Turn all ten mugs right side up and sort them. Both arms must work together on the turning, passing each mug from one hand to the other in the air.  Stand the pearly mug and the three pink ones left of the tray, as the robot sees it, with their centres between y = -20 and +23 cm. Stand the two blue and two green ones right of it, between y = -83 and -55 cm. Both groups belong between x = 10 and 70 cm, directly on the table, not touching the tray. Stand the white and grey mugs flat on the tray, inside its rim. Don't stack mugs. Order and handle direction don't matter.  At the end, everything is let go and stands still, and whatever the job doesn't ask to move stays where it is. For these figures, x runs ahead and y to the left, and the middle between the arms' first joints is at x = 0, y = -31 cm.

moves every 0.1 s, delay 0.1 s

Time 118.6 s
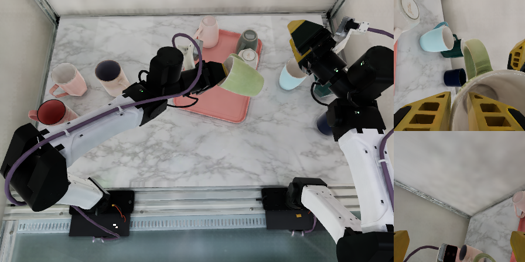C572 R556611345444502583546584529088 L524642334586533539543412480013

R587540504494523448500 L547528470528515540490
R590540504494525448500 L545532471527515541490
R593538504494527449500 L545533471527515542490
R594533503495528449500 L544532471526515542490
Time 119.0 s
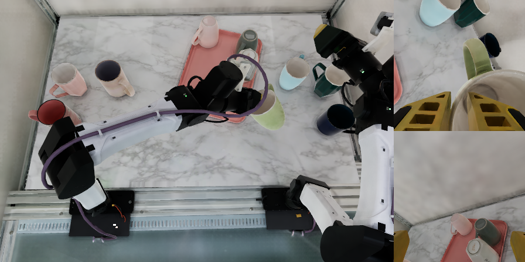C572 R580614347468516593584550520088 L546652319576558530564443448013

R586529501494526456500 L541533472525515540490
R577526499493523462500 L539535472523514539490
R558524498493518474500 L528549479519510532490
R543524497492514484500 L520563487514507526490
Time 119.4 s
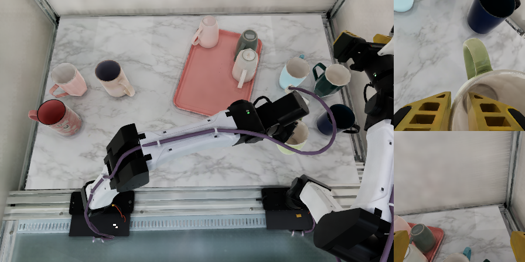C572 R600618349494520598599513503088 L568662304559575530563480425013

R530524496492511491500 L501560499509502518490
R525525495491510495500 L495545509506499511490
R523527495490510498500 L490521516505496505490
R523528495490510499500 L490508517504495502490
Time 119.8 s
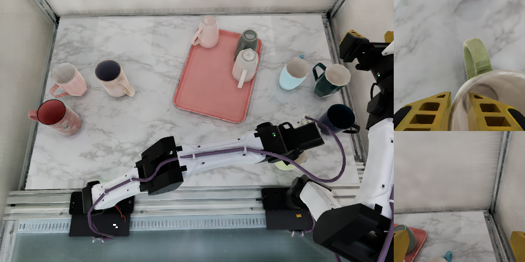C572 R603617349498518598600503501088 L573681296547583529557497418013

R523528495490510500500 L490508516504495502490
R522527495490510500500 L489508516503495502490
R518526495491509501500 L489508515503495503490
R511524496492506501500 L488508514503496503490
